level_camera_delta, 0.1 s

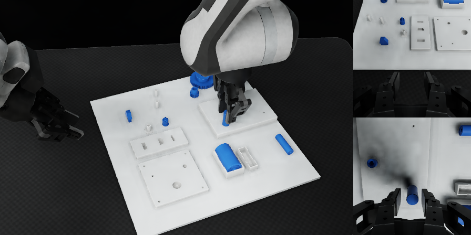R 111 641 643, 0 100 0, 36 0 -93, 29. L -199 591 553, 60 76 23, 36 -1 -93, 34. Camera 700, 0 72 70, 100 0 0

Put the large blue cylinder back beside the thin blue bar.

R501469497499500500499 L500500500500500500501
